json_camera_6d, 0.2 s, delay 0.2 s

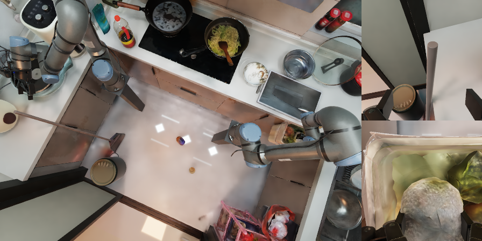R 928 146 1323, 0 15 99, -92 -39 6, 61. L -895 -135 990, -26 87 41, -87 -40 30, 87. Camera 2030, 0 -15 -99
{"right": {"position": [0.928, 0.146, 1.323], "rotation": [-0.396, 0.908, -0.140, -0.918, -0.391, 0.064], "gripper": 0.061}, "left": {"position": [-0.895, -0.135, 0.990], "rotation": [-0.423, 0.274, -0.864, -0.867, -0.401, 0.297], "gripper": 0.087}}

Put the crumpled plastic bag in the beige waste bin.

{"right": {"position": [0.927, 0.148, 1.336], "rotation": [-0.394, 0.908, -0.141, -0.919, -0.389, 0.063], "gripper": 0.021}, "left": {"position": [-0.894, -0.134, 0.990], "rotation": [-0.422, 0.275, -0.864, -0.867, -0.401, 0.295], "gripper": 0.088}}
